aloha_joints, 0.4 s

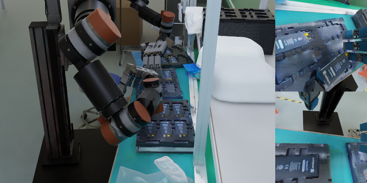R joints 128 -62 6 96 -60 19 -66, 204 -131 93, -37 -17 -91, -52 -78 35, 137, tips -101 -34 150, -160 -196 130, -132 -216 127, -102 -232 126. L joints -141 -71 -14 69 36 62 114, 348 141 61, 19 -5 -98, 12 -99 8, 81, tips -102 50 143, -128 160 144, -89 160 142, -58 169 137. Torso joints 510. Base. Camera 120 -1582 872, 8 88 -47, 100 -9 0
[-2.468, -1.246, -0.249, 1.196, 0.626, 1.083, 1.982, 0.56, -0.102, 0.050, 0.143, -0.128, 0.160, 0.144, -0.089, 0.160, 0.142, -0.058, 0.169, 0.137, 2.234, -1.086, 0.103, 1.677, -1.041, 0.333, -1.146, 0.96, -0.101, -0.034, 0.150, -0.160, -0.196, 0.130, -0.132, -0.216, 0.127, -0.102, -0.232, 0.126, 0.510, 0.000, 0.000, 0.000]

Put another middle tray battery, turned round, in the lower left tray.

[-2.385, -1.156, -0.178, 1.561, 0.572, 0.385, 1.969, 0.54, -0.102, 0.050, 0.143, -0.128, 0.161, 0.144, -0.089, 0.159, 0.142, -0.058, 0.168, 0.137, 2.234, -1.086, 0.103, 1.677, -1.041, 0.333, -1.146, 0.98, -0.101, -0.034, 0.149, -0.160, -0.195, 0.131, -0.132, -0.215, 0.127, -0.102, -0.231, 0.126, 0.510, 0.000, 0.000, 0.000]
